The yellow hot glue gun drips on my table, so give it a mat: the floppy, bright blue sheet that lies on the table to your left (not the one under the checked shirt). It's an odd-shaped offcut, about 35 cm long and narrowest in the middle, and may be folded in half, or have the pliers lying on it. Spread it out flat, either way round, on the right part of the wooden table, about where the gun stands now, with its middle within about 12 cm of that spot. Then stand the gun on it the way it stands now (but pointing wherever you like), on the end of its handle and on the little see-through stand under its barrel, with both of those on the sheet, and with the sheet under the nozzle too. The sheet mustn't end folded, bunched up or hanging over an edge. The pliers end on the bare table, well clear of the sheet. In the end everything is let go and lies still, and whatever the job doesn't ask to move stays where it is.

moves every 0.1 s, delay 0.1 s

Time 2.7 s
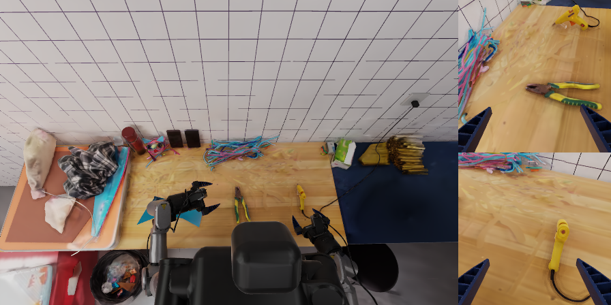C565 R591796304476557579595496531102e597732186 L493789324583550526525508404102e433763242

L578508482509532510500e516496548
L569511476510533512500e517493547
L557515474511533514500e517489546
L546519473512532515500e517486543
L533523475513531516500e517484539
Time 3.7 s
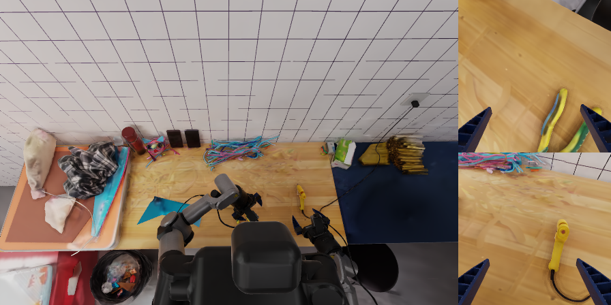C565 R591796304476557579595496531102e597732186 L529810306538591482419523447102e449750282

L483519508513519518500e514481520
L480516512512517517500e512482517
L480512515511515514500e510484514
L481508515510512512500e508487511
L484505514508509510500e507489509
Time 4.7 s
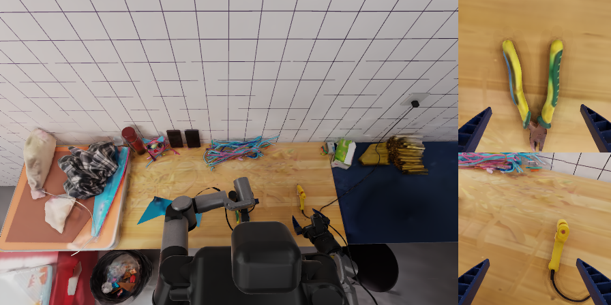C565 R591796304476557579595496531102e597732187 L516818315500600500401500483102e456739293

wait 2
R502502505495502499500 L500505500
R504504509490504499500 L500511499
R503498516490505499500 L499514498
R503499516490505498500 L499514498e501491506
R503498517490504498500 L500514499500500500490e502488508
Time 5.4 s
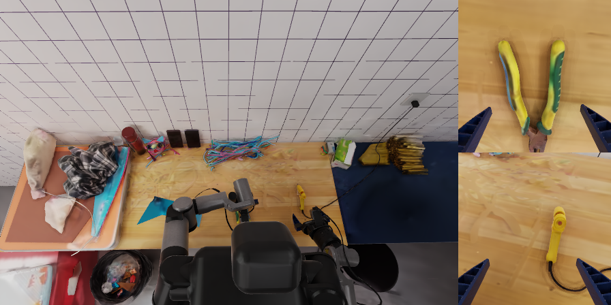C565 R593799307484571569597499524102e598740194 L517823314501600499401501483102e457740292

R503499516490504499500 L496513503501500501490
R503499517490504498500 L497513501500500501495
R503500516489504498500 L499514499
R502500516490504499500 L500508498500500500460e503493504
R503501516490504499500 L499503498500500500460e501489507
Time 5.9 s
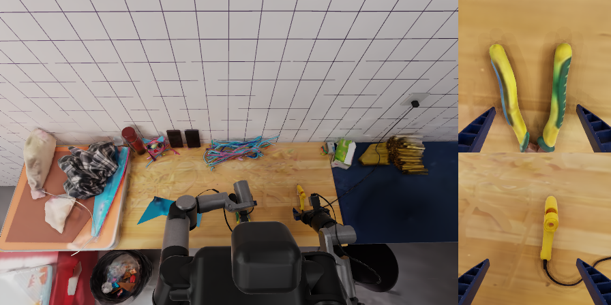C565 R595801313491584553599501515102e605748212 L517830315500600500401500483078e458738293

R503502515489504498500e531494545 L498499503500500500460
R504501515489504498500e534487547 L498500501500499500460
R505502513489502498500 L499494501500500500460
R504502514491503498500 L499489501500500500460
R504502515493503499500e518485533 L501485501e499484509
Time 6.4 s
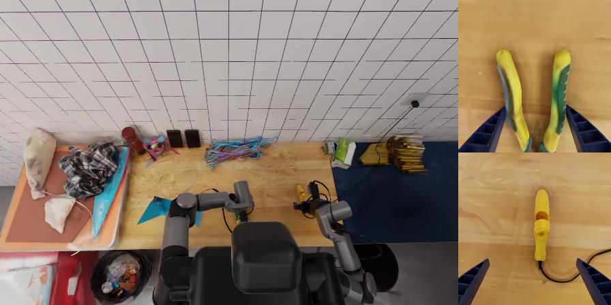C565 R597802319497593536600501506102e615746232 L516828315500600500401500484067e458735296

R504503513495501499500e516484527 L501486501e499482510
R504502508 L500491503
R503502507 L500492501
R503502508e511486511 L500491500
R503501508499500500500e514481512 L501490501
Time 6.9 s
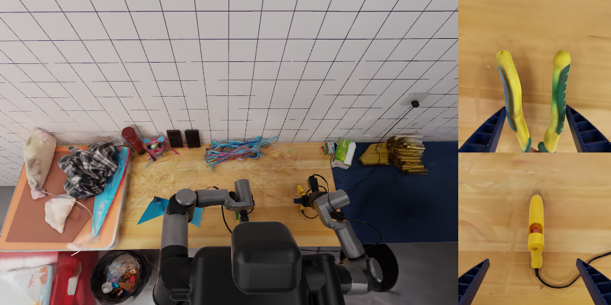C565 R598804323498595532600501505102e620742242 L516823315500600500401500484067e457730298

R505502506 L501490501e501487506
R503502508 L501491501e501485507
R502502507e509486509 L499492502
R501501506e512481509 L500493501
R504501502 L500494500
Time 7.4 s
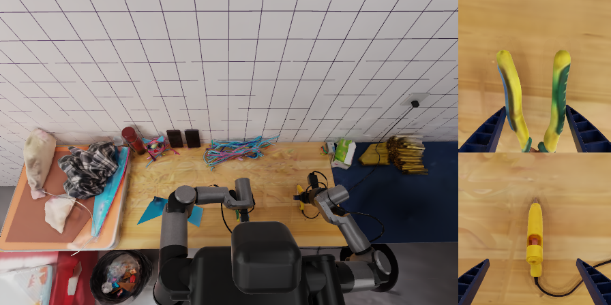C565 R599804327498595531600501505102e625735246 L516819315500600500401500484067e457725300

L501494501
Re508486504 L501493501e502489504
Re510482505 L501494500e502488505
R503499500 L499495501
L500496500
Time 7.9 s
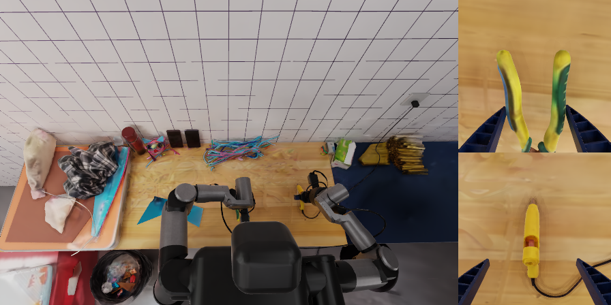C565 R599805327499595531600500505102e628730248 L516817315500600500401500484067e457722301

L500496501
Re508483505 L500496501
Re509481506 L501495501
R502500499 L501495500e502491503
L501495500e502490503
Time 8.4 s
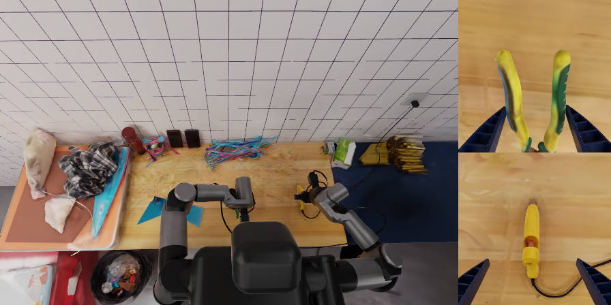C565 R599804327498595531600500505102e629726250 L516815315500600500401500484067e457721302

L500495501
Re505488504 L500495501
Re505487504 L500495501
L500496501
L501497500
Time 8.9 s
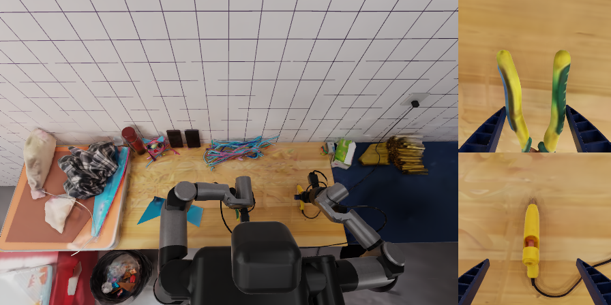C565 R599804327499595531600500505102e630724250 L516813315500600500401500484067e457718303

L501498500
L501498500
L501498500
L501498501
hold
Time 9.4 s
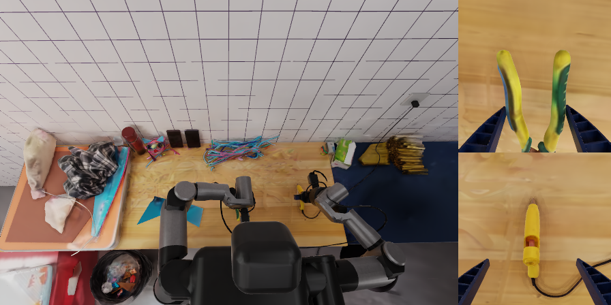C565 R599805327498595531600500505102e631723250 L516813315500600500401500484067e457718303

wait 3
L501500498e500500500
L504501493497501498490e498502500
L509501485494502494490e495504499
L514501479491501491490e491506498
L518500473489501489490e489508497
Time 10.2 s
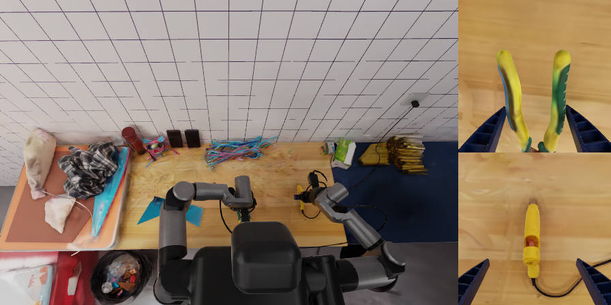C565 R599804327498595531600500505102e631723251 L519813311506600494401505485067e455719302

L523497469488501485490e486509496
L526492467486500482490e483510495
L529486468486499480490e481512494
L533478471486498477490e479513492
L535471476487496475490e478513491
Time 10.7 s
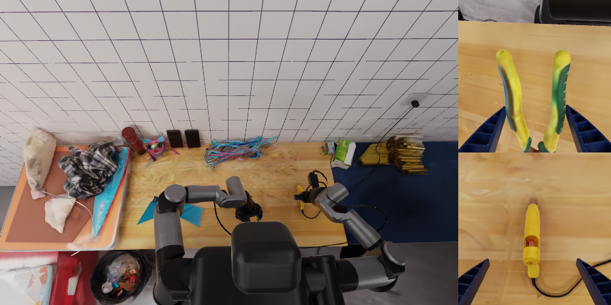C565 R599804327498595531600500505102e631723251 L533808296536589472407532482067e447724300

L534465485488492473490e476513489
L532459495490489472490e474514487
L526456508492486473490e473514485
L520454520494483473490e473513483
L511456533496479475490e472512481
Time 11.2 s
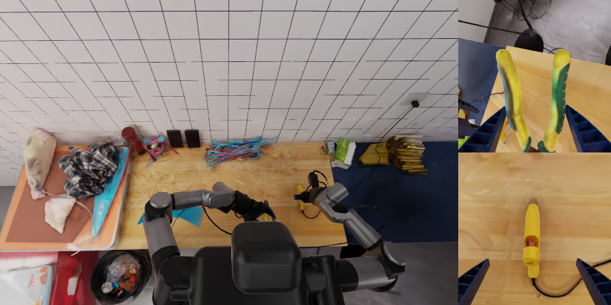C565 R599804327498595531600500505102e631723251 L550785296583549473444571457067e433730292

L500460545497475479490e472512479
L488467554498472482490e472510477
L475476561499470486490e473508476
L461490563498469492490e473507474
L449501561498468497490e474504473
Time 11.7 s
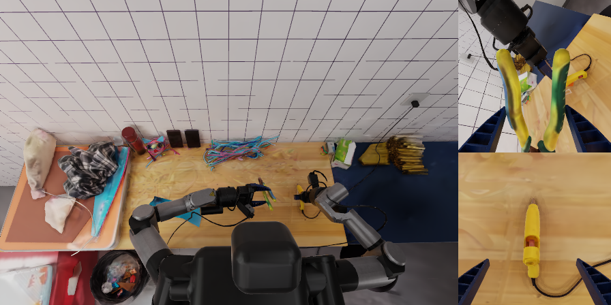C565 R599804327498595531600500505102e631723251 L541770326595522521494580441067e419735280

L438513555497469502490e474502473
L430524546495470507490e476499473
L423534535493472511490e477499471
L415545522489473515490e477497469
L412551507487476518490e478494471
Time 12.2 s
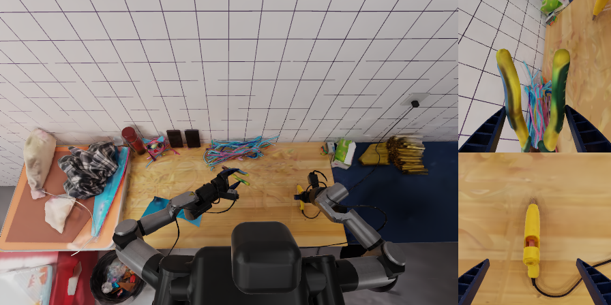C565 R599804327498595531600500505102e631723251 L507781348570536561515577438067e408735268

L421548490486482518490e481492474
L423549476484486519490e483490475
L427547464482489519490e485489476
L434542454481492518490e486488478
L441536447480495517490e488488480
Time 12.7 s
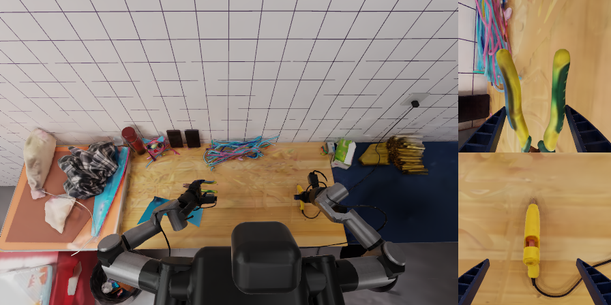C565 R599804327498595531600500505102e631723251 L465807337532574560510560421067e398730254

L448531442479498516490e490488482
L455524440480500513490e491487484
L462517440480502511490e492487485
L467512440480503510490e493488488
L475507446483503508490e495489490
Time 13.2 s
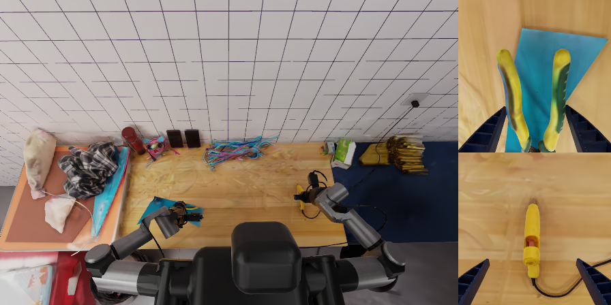C565 R599804327498595531600500505102e631723251 L438822303507597524497524403067e393723246

L479504451485503506490e496491491
L484501458486503504490e496492492
L488499467489503503490e497493495
L492498477493502502490e498495496
L496499485496501501490e499497497
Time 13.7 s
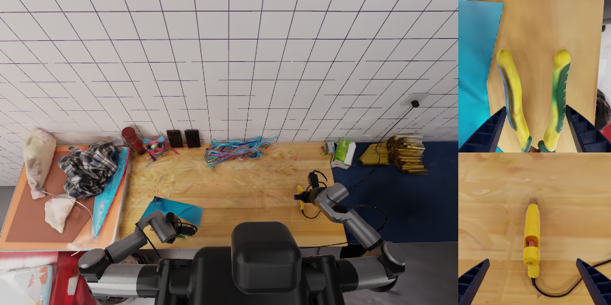C565 R599804327498595531600500505102e631723251 L430822284500600502491502400067e392719242

L499500493e500500499
L500500497
L500500498
L500500498
L501500498
L501501498
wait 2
R500505502500500500460 L501505499
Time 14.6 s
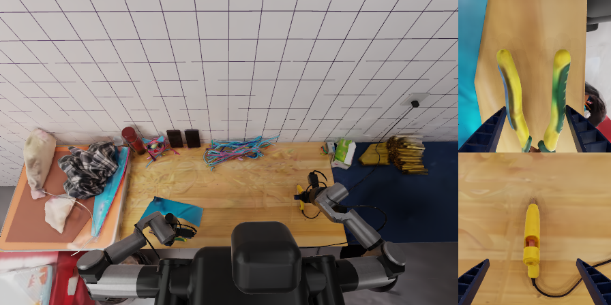C565 R599804327498595531600500505102e630723251 L430822282500600501491501400067e391718241

R500511504500500500460 L500510499
R500514504500500500474 L500513499
R499514504500500500493 L500513500
R499513505 L501513500
R499513505 L500512501
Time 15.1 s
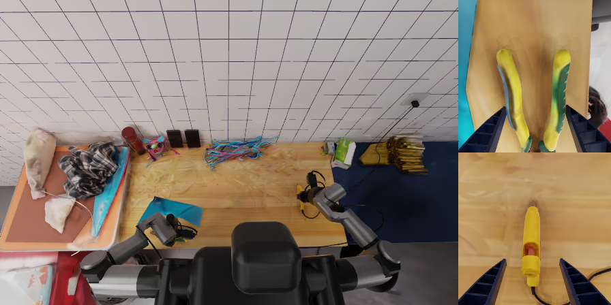C565 R599810329498595531600500505063e629726252 L430827282500600500491500400067e392722241

R500514505 L500507500500500500522e501500507
R499514504 L500502500500500500522e499496508
R499514504500500500487 L499497500500500500518
R499514504500500500487 L499491500
R500514504500500500493 L500488501
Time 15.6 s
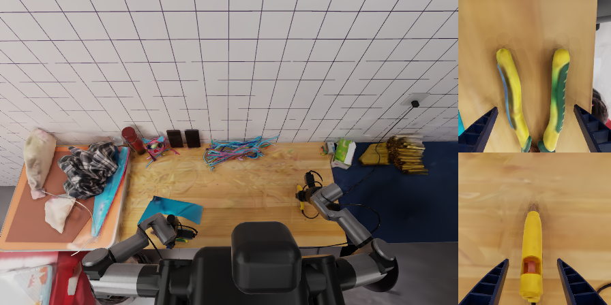C565 R599816332498595531600500505054e626730253 L430828282500600500491500400088e393721243

R500513504 L499488501
R500508502499500500460 L499489501
R499503501499500500460 L499489500
R499501500500500500464 L500488500
R500502499500500500477 L499489500
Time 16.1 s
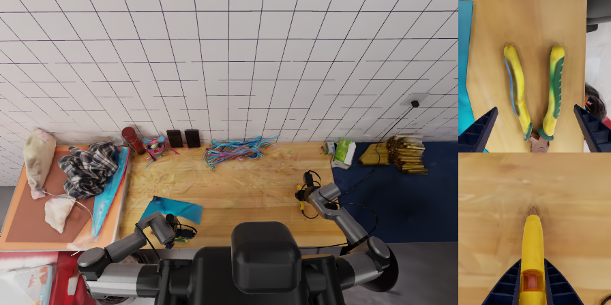C565 R599820333499595531600500505023e624733255 L430822282500600500491500400088e391716243

R500502499500500500477 L499493501e499491505
R500498499500500500477 L499498501e500495505
R500495499
R500493499
R501492501
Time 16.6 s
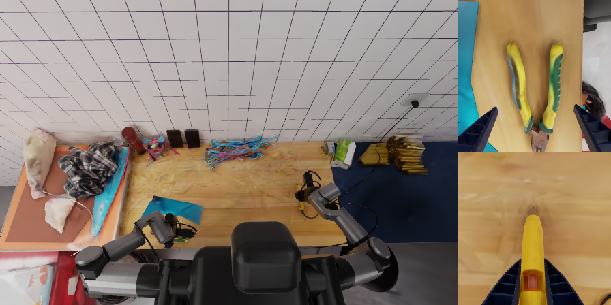C565 R598819333498595531600500505023e625732255 L430820282500600500491501400088e391714244

R501493500
R501493501
R501493501
R502494501
R502494501
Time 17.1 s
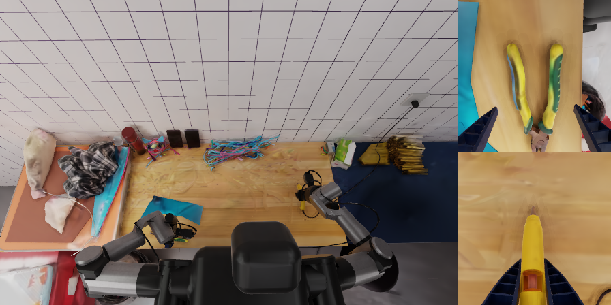C565 R598816333498595531600500505023e625731255 L430820282500600500491500400088e391714244

R501494501
R501495501
R501495501
R501494501
R501494501
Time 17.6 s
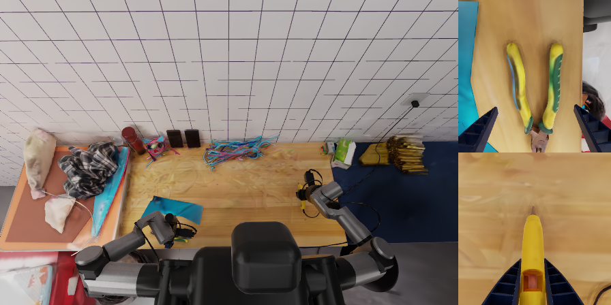C565 R599814333498595531600500505023e626730255 L430820282500600500491500400088e391714244

R501495501
R501495501
R501495501
R501494501
R501494501
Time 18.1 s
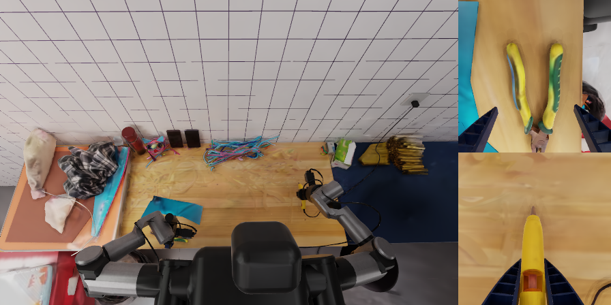C565 R599813333498595531600500505023e627729255 L430820282500600500491500400088e391714244

R501496501
R501498501e503494502
R501498501e503494502 Le500497504
R501498501 Le500497504
hold
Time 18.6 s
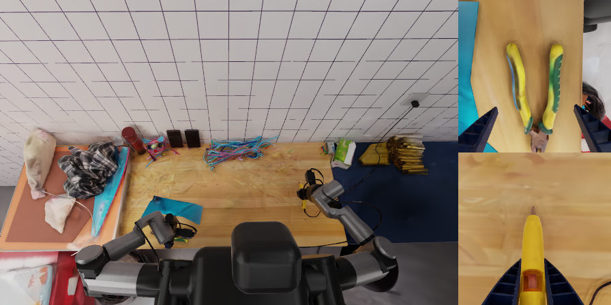C565 R599811333499595531600500505023e627728255 L430820282500600501491501400088e391713245

hold
hold
hold
hold
hold
L501500501e500501501
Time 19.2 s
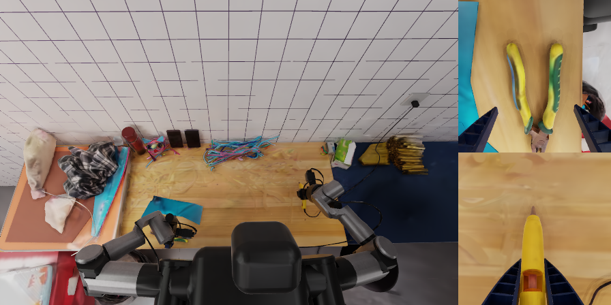C565 R599811333499595531600500505023e627727255 L430820282500600500491500400088e391714245

L503501503500496500500e501505502
L506502507500491500500e503511503
L509503512501488500500e504516504
L512503517502484500500e506520505
L515503518502481500500e508523506
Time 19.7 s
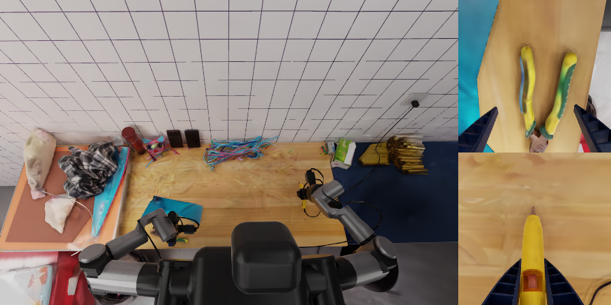C565 R599811333499595531600500505023e627727255 L433821286499600501510501401088e393719247

L518502520503479499500e510525507
L519502522503476499500e512526508
L520502522502474499500e515528509
L523501521502473499500e517529510
L524500520501472499500e519528511
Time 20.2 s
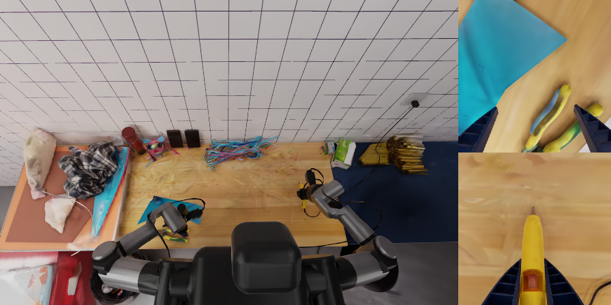C565 R599811333499595531600500505023e627727255 L441823295499600504550504413088e398731250

L525499519501473498500e521527511
L525497518501473498500e521525510
L524497514500473498500e522523510
L524496513500475498500e522521510
L522496510499477499500e522518510
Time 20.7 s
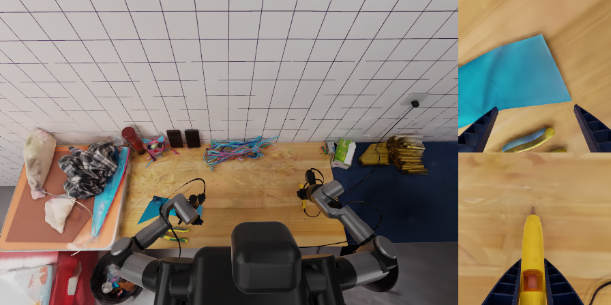C565 R599811333499595531600500505023e627727255 L452822303499600503587502450088e408744255

L521496508499479499500e521516509
L518496507499482499500e518513507
L515496505499486499500e515510506
L511497504499490499500e511507505
L507498502499494499500e507504503
